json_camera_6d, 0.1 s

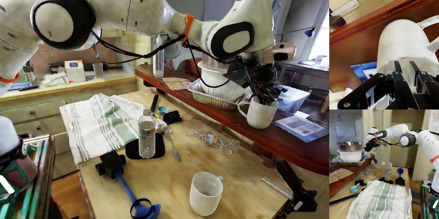R 351 -15 593, 39 79 48, -14 -46 88, 19. Camera 489, 4 -88 -46
{"arm": {"position": [0.351, -0.015, 0.593], "rotation": [-0.910, 0.408, 0.072, -0.137, -0.461, 0.877], "gripper": 0.019}}

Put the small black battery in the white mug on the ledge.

{"arm": {"position": [0.349, -0.025, 0.587], "rotation": [-0.910, 0.407, 0.072, -0.138, -0.461, 0.877], "gripper": 0.029}}
